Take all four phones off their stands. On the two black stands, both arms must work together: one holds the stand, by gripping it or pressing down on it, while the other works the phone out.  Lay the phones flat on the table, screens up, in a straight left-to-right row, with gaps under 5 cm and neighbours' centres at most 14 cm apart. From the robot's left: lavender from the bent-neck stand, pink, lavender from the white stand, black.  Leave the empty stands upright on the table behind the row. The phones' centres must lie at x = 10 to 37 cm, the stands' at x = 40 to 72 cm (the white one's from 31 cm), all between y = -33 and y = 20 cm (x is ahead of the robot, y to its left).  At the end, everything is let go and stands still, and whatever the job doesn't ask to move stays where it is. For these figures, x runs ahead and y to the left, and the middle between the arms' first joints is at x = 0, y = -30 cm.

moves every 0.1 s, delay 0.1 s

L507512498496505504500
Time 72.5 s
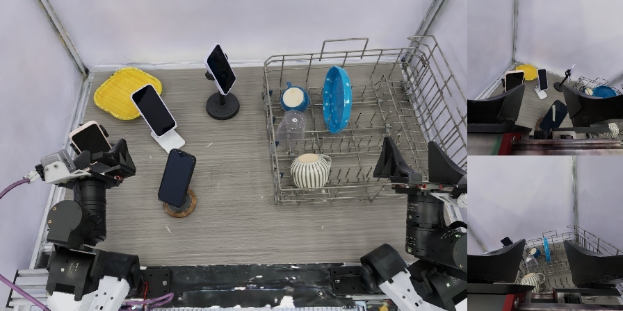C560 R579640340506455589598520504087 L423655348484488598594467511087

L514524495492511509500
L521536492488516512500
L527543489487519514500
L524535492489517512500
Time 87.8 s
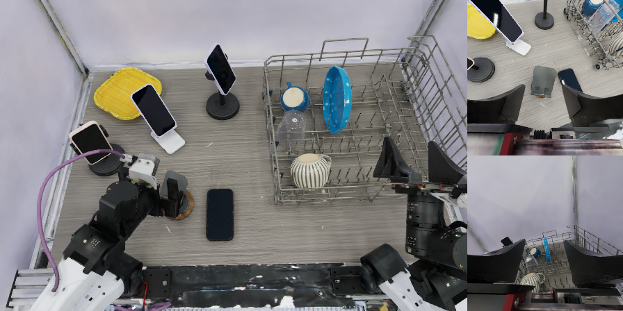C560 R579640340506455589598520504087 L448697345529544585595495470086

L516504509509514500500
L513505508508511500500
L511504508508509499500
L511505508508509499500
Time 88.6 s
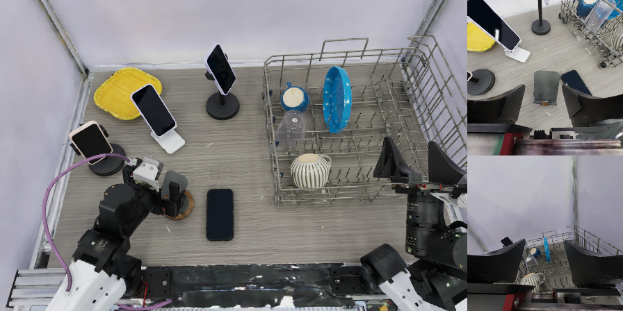C560 R579640340506455589598520504087 L449701349536537586592501461086

L510499501503506499500
L509501501502506499500
L509502500502506499500
L507502500502505499500
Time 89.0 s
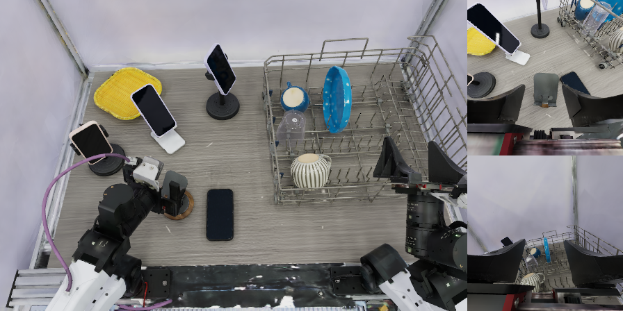C560 R579640340506455589598520504087 L450700349537534586591501460086

L505503500501503500500
L503501500
hold
hold
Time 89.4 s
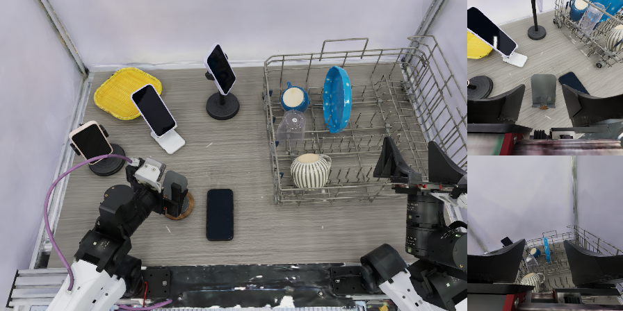C560 R579640340506455589598520504087 L452701349540533585590502457086

L499502500
L499502500
L499502500
hold
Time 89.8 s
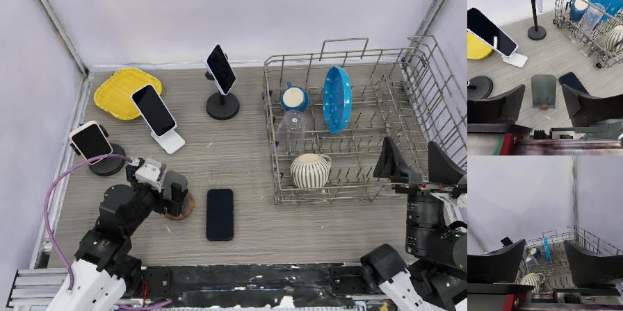C560 R579640340506455589598520504087 L452701350540533585590502457086

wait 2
L500508499502500499500
L500514499503500498500
L500513499504500498500
L502505504501500499500
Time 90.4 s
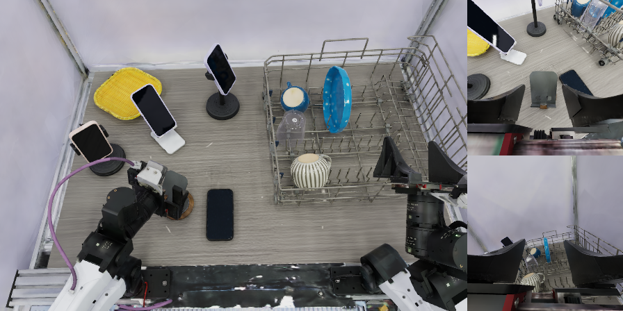C560 R579640340506455589598520504087 L451706349540534585590502457086

L505497508499500500500
L506498510497500501500
L505496508
L505487509500500499500
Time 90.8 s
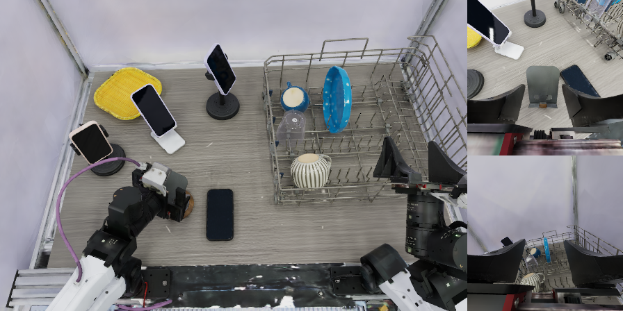C560 R579640340506455589598520504087 L452712349540541582590501456086

L506481511502500498500
L507482513500500499500
L506486513499500500500
L505486511
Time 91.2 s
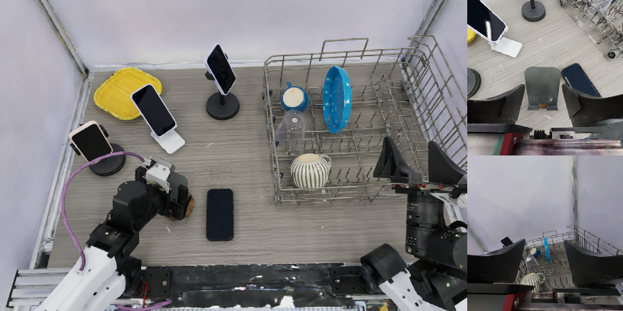C560 R579640340506455589598520504087 L452713351539546580590500456086

L505483509503500498500
L504480508505500497500
L504479508505500497500
L504479508505500497500
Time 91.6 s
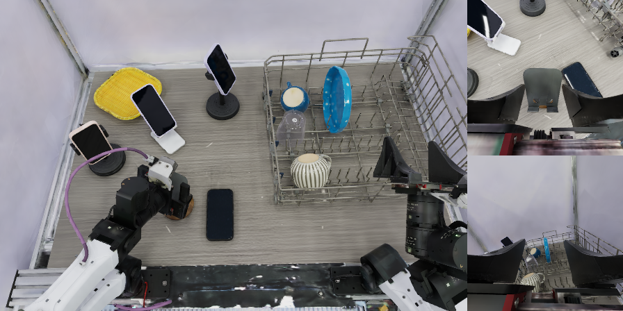C560 R579640340506455589598520504087 L453715351538549578590500456086

L504479508505500497500
L503483506504500498500
L502491503
L501497501
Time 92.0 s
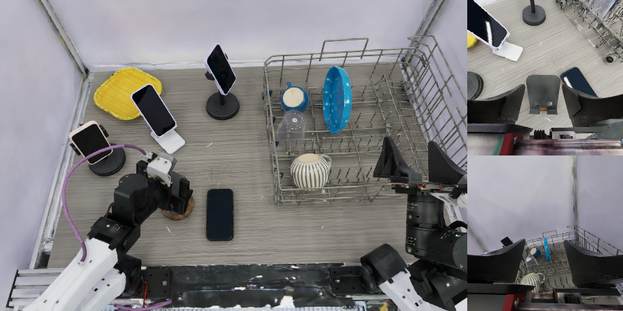C560 R579640340506455589598520504087 L453710353539545580590501456086

hold
hold
L500500500500500500460
L500500500500500500460
